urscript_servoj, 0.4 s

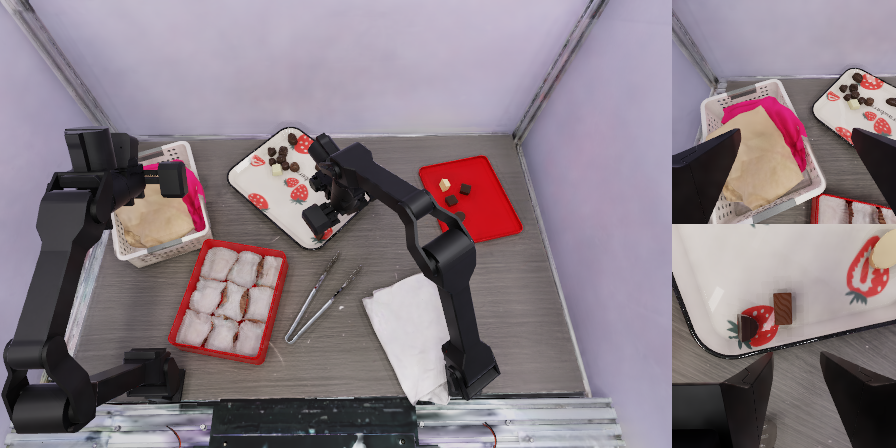R joints 33 123 99 -59 0 -1, 365 -64 76, 10 6 -99, 56 -83 0, 36. L joints 0 70 74 -44 -1 1, 354 309 284, 76 2 -65, 0 -100 -3, 86. Camera -115 -48 920, 48 0 -88, -1 -100 0
servoj([0.5841, 2.1450, 1.7220, -1.0310, 0.0017, -0.0128]) # right
rq_move(147) # right
servoj([0.0033, 1.2286, 1.2915, -0.7760, -0.0137, 0.0223]) # left
rq_move(1) # left

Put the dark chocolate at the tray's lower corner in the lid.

servoj([0.7059, 2.2391, 1.8247, -1.0507, 0.0186, 0.1662]) # right
rq_move(145) # right
rq_move(0) # left
